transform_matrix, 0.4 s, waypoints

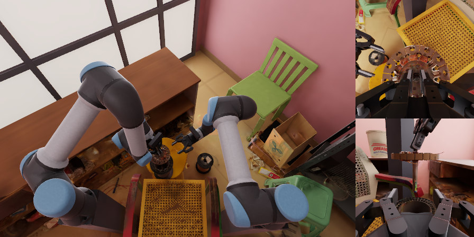R 405 -4 326, -57 82 0, 82 57 -1, 60. L 339 99 425, -25 -36 -90, -82 57 0, 12. Camera -123 -17 1588, 51 1 -86, 2 -100 0
right matrix: 0.006 0.820 -0.572 0.405 0.004 0.572 0.820 -0.004 1.000 -0.007 0.000 0.326; gripper: 0.060
left matrix: -0.514 -0.820 -0.251 0.339 -0.738 0.573 -0.358 0.099 0.437 0.002 -0.899 0.425; gripper: 0.012

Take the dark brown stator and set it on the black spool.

right matrix: 0.004 0.820 -0.573 0.405 0.004 0.573 0.820 -0.001 1.000 -0.005 -0.001 0.327
left matrix: -0.515 -0.820 -0.250 0.344 -0.738 0.573 -0.358 0.094 0.437 0.000 -0.900 0.337; gripper: 0.000
